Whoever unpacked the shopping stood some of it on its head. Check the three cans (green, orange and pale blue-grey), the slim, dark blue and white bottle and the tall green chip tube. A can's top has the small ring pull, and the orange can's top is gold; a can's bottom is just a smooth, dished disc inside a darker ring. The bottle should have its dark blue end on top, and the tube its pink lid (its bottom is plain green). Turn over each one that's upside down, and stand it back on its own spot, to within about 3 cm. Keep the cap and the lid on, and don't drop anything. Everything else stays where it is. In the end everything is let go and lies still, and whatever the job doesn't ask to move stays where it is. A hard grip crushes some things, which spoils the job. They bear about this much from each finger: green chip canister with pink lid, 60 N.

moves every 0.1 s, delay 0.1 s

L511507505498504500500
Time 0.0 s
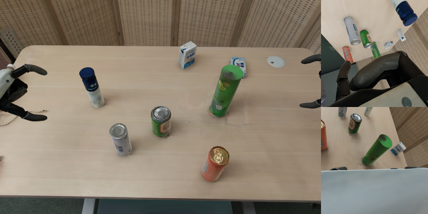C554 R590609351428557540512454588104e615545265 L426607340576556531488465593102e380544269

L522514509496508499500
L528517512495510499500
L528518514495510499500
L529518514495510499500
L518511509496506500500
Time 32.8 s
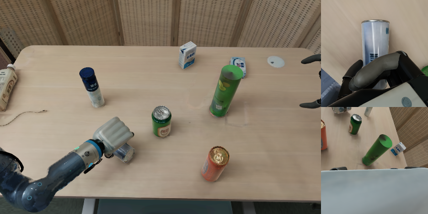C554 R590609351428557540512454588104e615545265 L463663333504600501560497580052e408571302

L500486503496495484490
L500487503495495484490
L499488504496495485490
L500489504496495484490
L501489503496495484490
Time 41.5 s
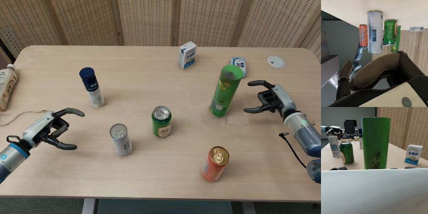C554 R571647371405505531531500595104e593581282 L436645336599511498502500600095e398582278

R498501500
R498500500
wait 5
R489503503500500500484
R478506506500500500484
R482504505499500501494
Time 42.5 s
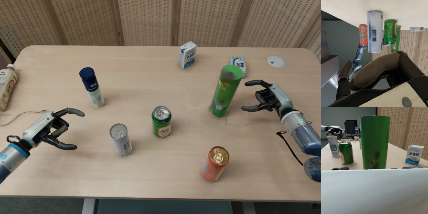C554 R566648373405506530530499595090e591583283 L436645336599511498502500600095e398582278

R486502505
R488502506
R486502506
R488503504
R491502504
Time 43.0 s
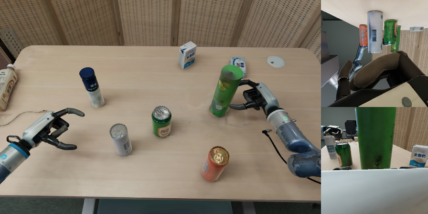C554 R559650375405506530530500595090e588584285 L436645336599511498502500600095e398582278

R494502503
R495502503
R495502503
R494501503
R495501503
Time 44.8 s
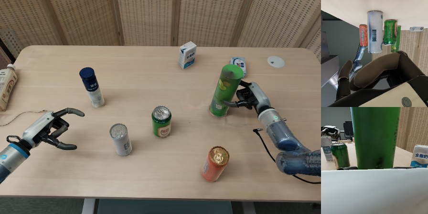C554 R555651377405506531531500595065e586585286 L436645336599511498502500600096e398582278

R500491499500499499490
R501483500500499497490
R504481499501498492490
R505486497502496485490
R504490496501495484490
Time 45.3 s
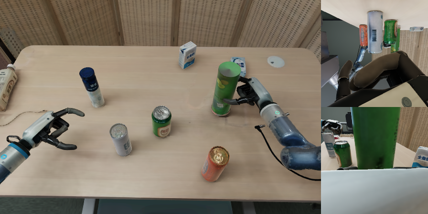C554 R554646375405520526525495597065e592578287 L436645336599511498502500600096e398582278

R504493496501495485490
R503496496501495484490
R501497496501494484490
R500498496501494484490
R501500497501494483490
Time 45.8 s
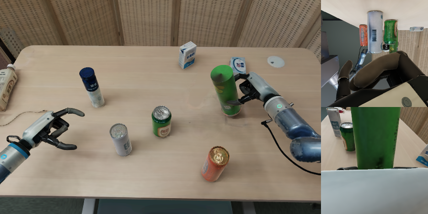C554 R556645373414549516512488599065e598569289 L436645336599511498502500600096e398582278

R500501496501494484490
R500502496501494483490
R500503496501495483490
R500503497501495484490
R500505496501494484490
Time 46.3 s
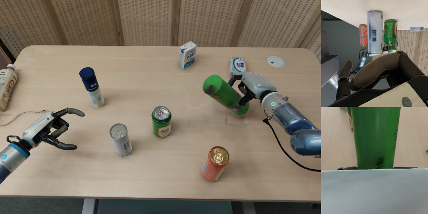C554 R556648370433574508497486599065e598563292 L436645336599511498502500600096e398582278

R500506496501494484490
R500508496501494484490
R500508496501494483490
R499509496501494483490
R497511495501494484490
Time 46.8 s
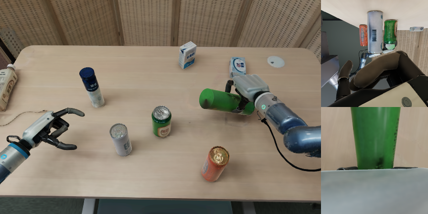C554 R557653368463593503479489597065e594561297 L436645336599511498502500600096e398582278

R498512495501495484490
R498513495501495484490
R498513496501494484490
R498514495501494483490
R499515497501495486490
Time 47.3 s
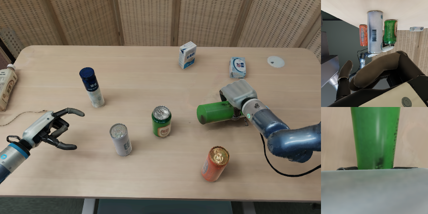C554 R557659365491600501467496594065e588564300 L436645336599511498502500600096e398582278

R498514498501497490490
R500512499501497492490
R499510499501498494490
R500506500501499496490
R499505500
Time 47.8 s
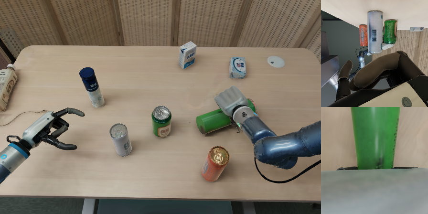C554 R557665364504600501463500593065e583568302 L436645336599511498502500600096e398582278

R501505501
R501506501
R501508500
R501508498
R501508496
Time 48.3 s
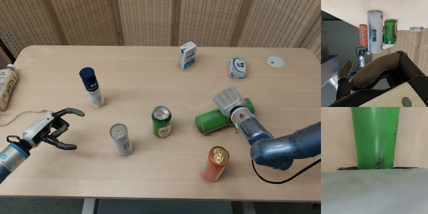C554 R556666366505600505462498593065e582571301 L436645336599511498502500600096e398582278

R501508494
R502507494
R502507493497500500490
R502507493497500500490
R502507493
R502507493
R502507493
R501503497497500500530
R500498500497500500530
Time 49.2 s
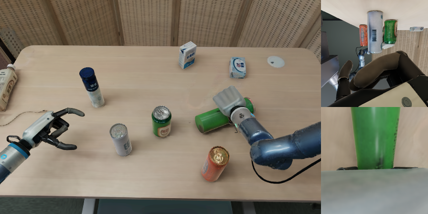C554 R556666366505600504462498592065e582570301 L436645336599511498502500600096e398582278

R505494502497501503523
R509489506498500506505
R521490510496500510500
R528494510494500512500
R526496509497500506500
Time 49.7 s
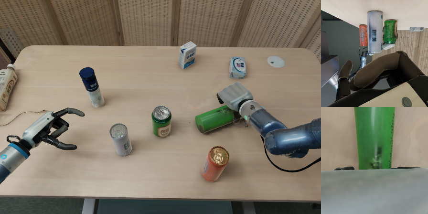C554 R562663368488599496463499593080e587564301 L436645336599511498502500600096e398582278

R520500507498499504500
R515504505496499507500
R520503506497500505500
R517503505498499503500
R512503502498499502500
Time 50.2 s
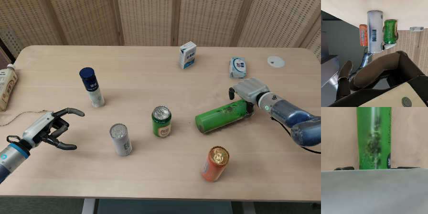C554 R569663372477597492463499593080e591563299 L436645336599511498502500600096e398582278

R509505501499499501500
R507507501499500502500
R506507500
R506506501499499501500
R505506501498499502500
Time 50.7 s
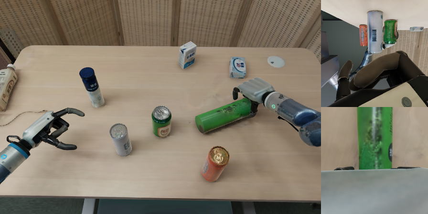C554 R572665373472595489463500593080e590566298 L436645336599511498502500600096e398582278

R505505500
R502502499
hold
hold
hold
R500501500500500500460
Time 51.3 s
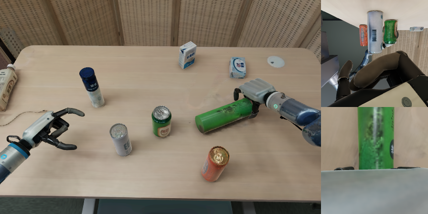C554 R573666373473595488462500593073e589567298 L436645336599511498502500600096e398582278

R500501500500500500460
R500500500500500500460
R500500499500500500460
R500501499500500500460
R500492500501500500490
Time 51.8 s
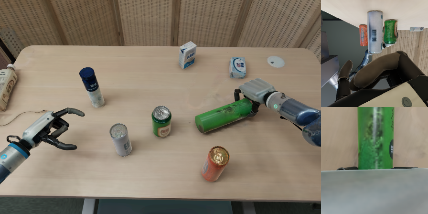C554 R573666373473596489462500592066e590566298 L436645336599511498502500600096e398582278

R499482500502500499490
R496471502507498494490
R493465504511496490490
R488466503512496490490
R489469503512496489490
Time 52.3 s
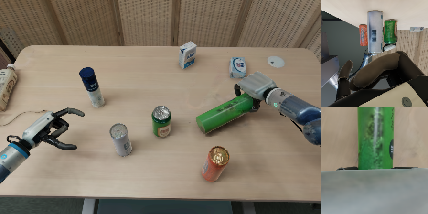C554 R572654372490600500455496589066e594558298 L436645336599511498502500600096e398582278

R489472503511496490490
R489473503512495490490
R489474503513495489490
R489475502512495489490
R490477502512495489490
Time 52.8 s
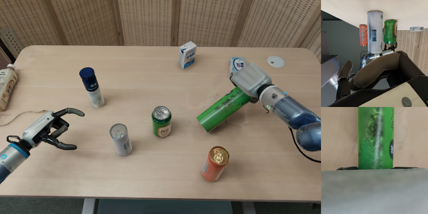C554 R567642373512597520444489582066e595554298 L436645336599511498502500600096e398582278

R491477503513494488490
R490480502512494488490
R488481502512494488490
R488483502512494488490
R489484501512494488490
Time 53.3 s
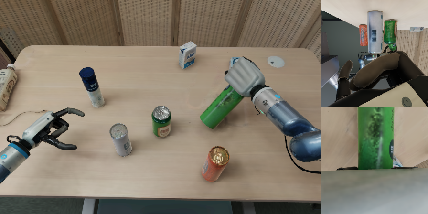C554 R563632374531585543433488573066e593556299 L436645336599511498502500600096e398582278

R489487501512494488490
R489488502512494488490
R490490502513494488490
R490490502513494488490
R490493502512494488490
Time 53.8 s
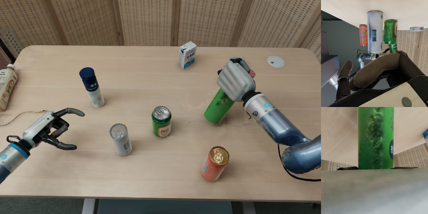C554 R558627375543564563423490563066e590562300 L436645336599511498502500600096e398582278

R492496502512494488490
R492498502513494487490
R492499501513494487490
R492504501511495488490
R494508501509496490490
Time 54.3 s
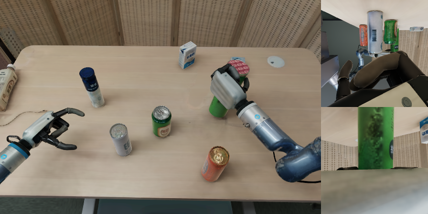C554 R555627376548539579415497553066e585571299 L436645336599511498502500600096e398582278

R495508500507496492490
R497503500505498496490
R499503500
R500504501
R500506500
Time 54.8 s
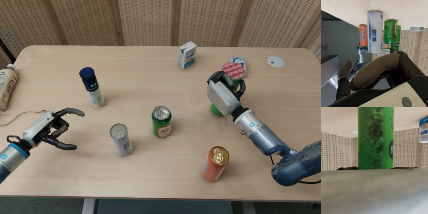C554 R553630376548530582414500550066e582578296 L436645336599511498502500600096e398582278

R500506500
R500505500
R500502500
R500502499
R500502499
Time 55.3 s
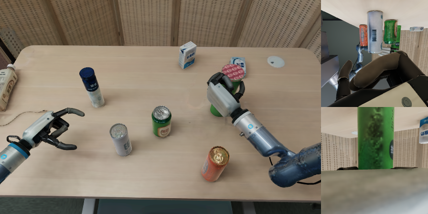C554 R553632376548529583414499551066e580580295 L436645336599511498502500600096e398582278

hold
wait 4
R499500499499500500540
R499499499499500500540
R497497496499500500529
R497492494501500500509
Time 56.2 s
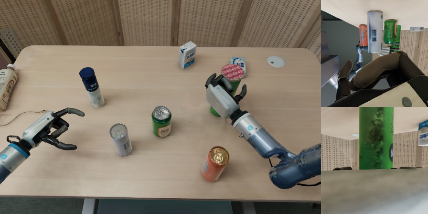C554 R553633374548531582414501550093e581579295 L436645336599511498502500600096e398582278

R491486485502500500505
R487481477
R489485483
R493478479
R493467469
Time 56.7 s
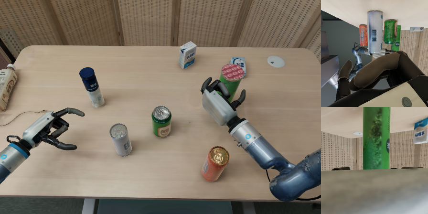C554 R548626364549529582414502550095e585575296 L436645336599511498502500600096e398582278

R505472469
R520482475
R529485478
R517489487
R518494489
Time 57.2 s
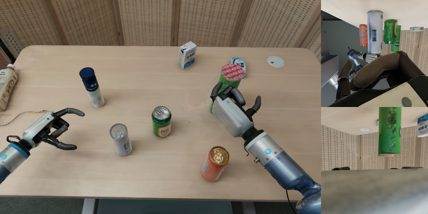C554 R554617350548530583413500550095e593569293 L436645336599511498502500600096e398582278

R521495486
R523496486
R519495490
R515496492
R509496497
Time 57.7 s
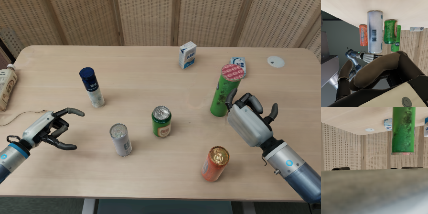C554 R562617344548530582413500550095e598568289 L436645336599511498502500600096e398582278

R507497497
R508496497
R509497497
R509496497
R508497497
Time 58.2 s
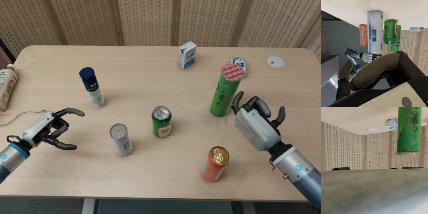C554 R565617342548530582413500550095e599568287 L436645336599511498502500600096e398582278

R508497497
R507497498
R505496500
R502496501
R501497501
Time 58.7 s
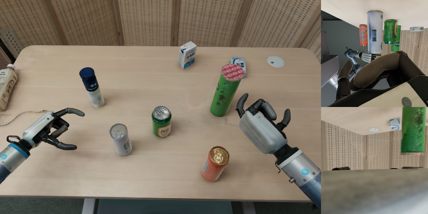C554 R567617341548530582413500550095e600568286 L436645336599511498502500600096e398582278

R501497501
R501497501
R501497501
R501498501
hold
hold
